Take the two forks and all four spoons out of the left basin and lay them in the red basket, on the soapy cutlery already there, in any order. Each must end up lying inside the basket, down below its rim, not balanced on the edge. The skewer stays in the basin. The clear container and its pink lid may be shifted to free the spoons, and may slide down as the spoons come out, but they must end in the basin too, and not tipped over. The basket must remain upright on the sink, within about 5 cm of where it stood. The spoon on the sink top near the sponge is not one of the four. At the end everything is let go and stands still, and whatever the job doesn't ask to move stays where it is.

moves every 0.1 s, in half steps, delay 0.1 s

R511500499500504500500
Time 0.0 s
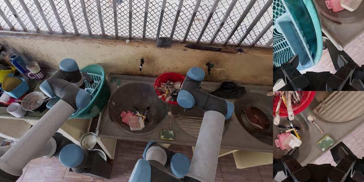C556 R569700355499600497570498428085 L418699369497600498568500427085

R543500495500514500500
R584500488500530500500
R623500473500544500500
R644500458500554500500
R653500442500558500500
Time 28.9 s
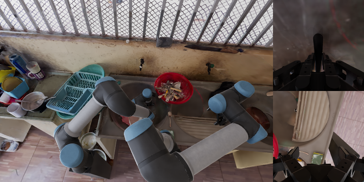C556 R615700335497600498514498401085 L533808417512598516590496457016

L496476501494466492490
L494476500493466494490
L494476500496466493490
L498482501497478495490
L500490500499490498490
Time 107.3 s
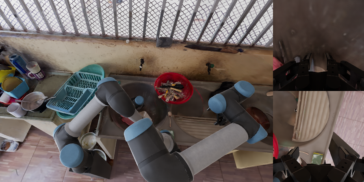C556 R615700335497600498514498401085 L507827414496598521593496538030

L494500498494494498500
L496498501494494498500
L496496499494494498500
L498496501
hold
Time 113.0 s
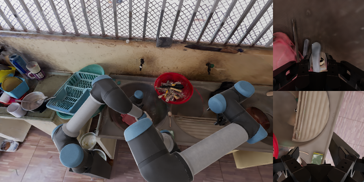C556 R615700335497600498514498401085 L507825406498600494582505557030

L498510499501498502500
L498512499
L499512498
L499512498
L499512498
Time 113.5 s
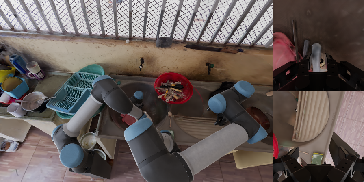C556 R615700335497600498514498401085 L507826406498600495582505557030

L499512498
L499510498
L499510498
L499510498
L499510498
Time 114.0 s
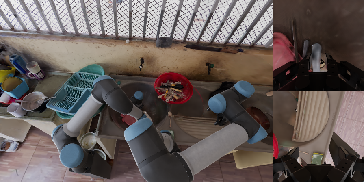C556 R615700335497600498514498401085 L507827406498600495582505557030

L501508498
L501506498
L501506498
L499504498
hold
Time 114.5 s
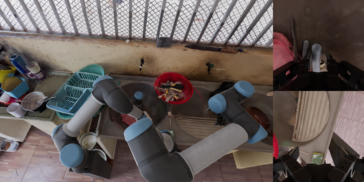C556 R615700335497600498514498401085 L507828405497600495582505557030

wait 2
L500504500
L500504500
L500504500500500500470
L500500500500500500470
L500500500500500500470
L500498500500500500479
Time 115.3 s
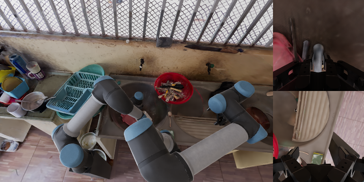C556 R615700335497600498514498401085 L507829405497600495582505557020

L500498500500500500479
L500498500500500500479
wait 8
L499496504502498501490
L497494510503496503490
L495492519509490506490
L495490528512486508490
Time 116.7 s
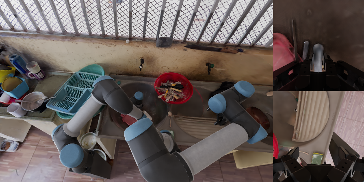C556 R615700335497600498514498401085 L506828407495600497580506560020

L495488532517484507490
L497486532517484507490
L501486534515486504490
L503488534514486502490
L508488533515486500490
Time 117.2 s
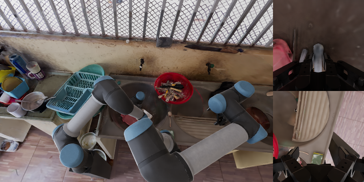C556 R615700335497600498514498401085 L505826413490599508572502569020

L508488533515486498490
L509488534515488498490
L510488532514490495490
L506492522509492498490
L505494518509494496490
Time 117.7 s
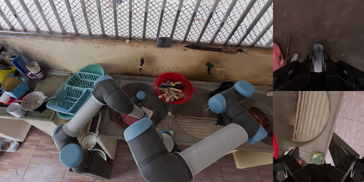C556 R615700335497600498514498401085 L507823420491598517565493575020

L505494518509494496490
L507494521511494497490
L507492521509494496490
L509486521511494497490
L508478517507492496490
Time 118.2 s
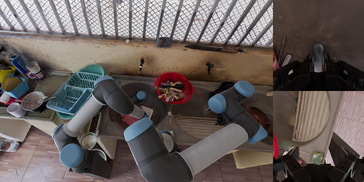C556 R615700335497600498514498401085 L508820424493597524562485577020

L505472512504490499490
L504470507500490500490
L504468507500490500490
L505480505500494500490
L503490505
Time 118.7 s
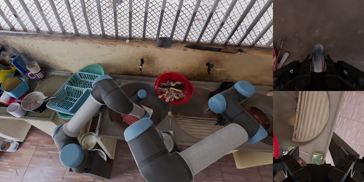C556 R615700335497600498514498401085 L509814426491596525556484581020

L503498505
hold
hold
hold
hold
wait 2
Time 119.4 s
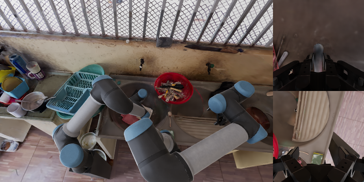C556 R615700335497600498514498401085 L509814426491596525556484581020

hold
hold
L498502499502498499490
L498502501507496498490
L497502503511494497490
L499504504513492497490
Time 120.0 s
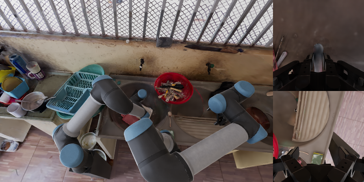C556 R615700335497600498514498401085 L509814427492595529554480582020

L499506504510490494490
L497508503506490491490
L498506501505494491490
L496506501504494493490
L498506501504492493490
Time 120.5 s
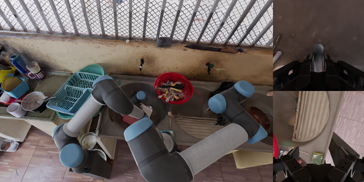C556 R615700335497600498514498401085 L509814428495594534548472583020

L496506501504492493490
L496506501503492490490
L495506503503490490490
L495506503502490492490
L495504503502490492490
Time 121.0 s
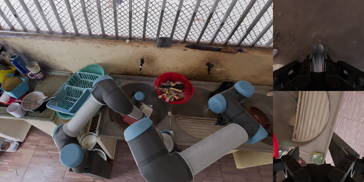C556 R615700335497600498514498401085 L509815429499593537539466586020

L496502501502492492490
L495502503500490492490
L496502501501494496490
L495500503500492492490
L497498503501490490490
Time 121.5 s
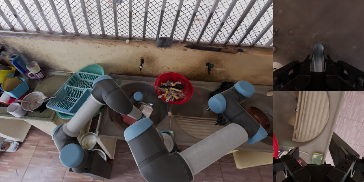C556 R615700335497600498514498401085 L509814430502592538532463587020

L498500501500490492490
hold
L499502498
L499504498
L499504498
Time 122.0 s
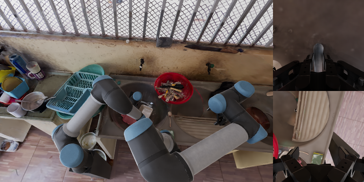C556 R615700335497600498514498401085 L508814431504592538527462588020

hold
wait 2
L502490499
L507460496501506504490
L515414492502512509490
L520368487503520513490
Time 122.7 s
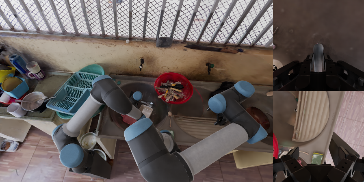C556 R615700335497600498514498401085 L509809430503592538531463588020

L520330479504524516490
L513302466505530520490
L500284454504532522490
L483276441506534524490
L465278432506534524490
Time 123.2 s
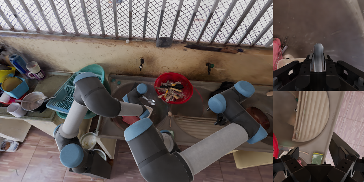C556 R615700335497600498514498401085 L510766422497591541555467577020

L448286424506534524490
L436304422504534524490
L425328424504532522490
L424354430503528519490
L429384439504522518490
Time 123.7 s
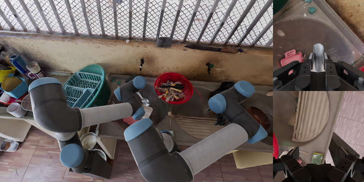C556 R615700335497600498514498401085 L496724405491589545578478559020

L444416454503518513490
L462448471502512509490
L483476487499506502490
L495492496
hold
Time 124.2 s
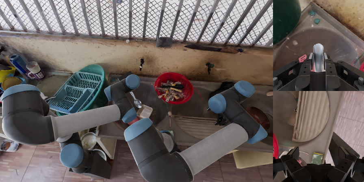C556 R615700335497600498514498401085 L488713398490588547584482552020

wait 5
L505498504
L520496510499496498490
L545492518497490495490
L569490529496484493490
L591490539494480492490
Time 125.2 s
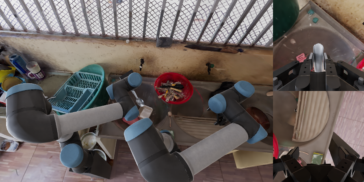C556 R615700335497600498514498401085 L495711401490589545580481556020

L609494550492476490490
L622500556491472489490
L631508560491468487490
L636518564491466487490
L639530567491464487490
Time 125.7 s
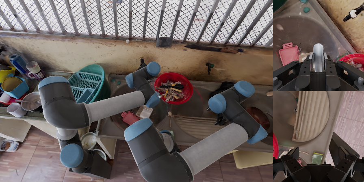C556 R615700335497600498514498401085 L522711413489592537564478574020

L635544566489464489490
L630556564489462489490
L618564561489462489490
L607570556490464491490
L596574551490466491490
